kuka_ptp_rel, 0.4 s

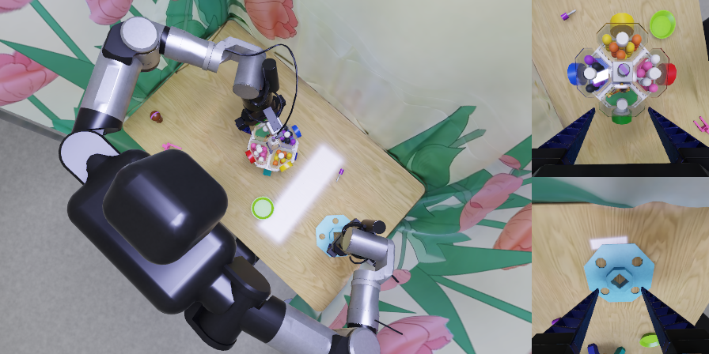R joints -26 -77 42 -99 -76 64 25, 291 -376 47, 0 1 -100, -100 -2 0, 79. L joints -87 50 -83 -89 101 64 141, 382 60 153, -10 -28 -96, -96 29 1, 100. Camera 157 -153 1235, 9 8 -99, 68 -73 0

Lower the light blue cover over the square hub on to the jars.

R: PTP_REL {A1 -0.09, A2 1.93, A3 0.95, A4 1.52, A5 2.08, A6 -0.54, A7 0.62}
R: GRIP(79.7)
L: PTP_REL {A1 -0.40, A2 1.85, A3 2.77, A4 -0.97, A5 0.67, A6 3.22, A7 0.25}
L: GRIP(101.7)
